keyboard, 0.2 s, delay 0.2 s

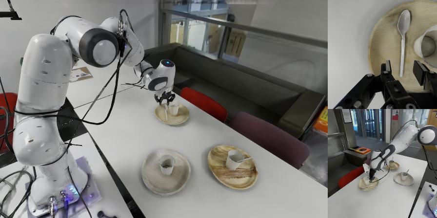R 20 647 860, -3 96 28, 99 0 10, 40. Camera 765, 2 63 78, 100 -3 0

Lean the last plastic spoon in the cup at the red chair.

> x1
